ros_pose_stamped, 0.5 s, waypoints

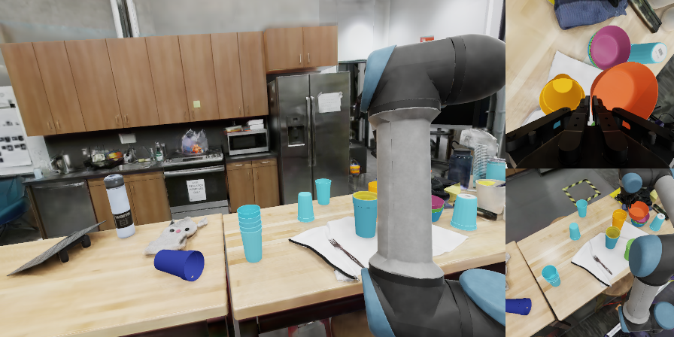R 529 -291 222, -21 -14 -97, -81 -52 25, 4. Camera -211 438 495, 94 -23 -24, -26 -96 -10
pose: {position: {x: 0.5286, y: -0.2908, z: 0.2216}, orientation: {x: 0.870, y: -0.475, z: -0.061, w: 0.112}}
gripper: {position: 0.0039}

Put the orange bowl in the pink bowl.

pose: {position: {x: 0.5333, y: -0.3286, z: 0.2016}, orientation: {x: 0.866, y: -0.484, z: -0.062, w: 0.112}}
gripper: {position: 0.0005}
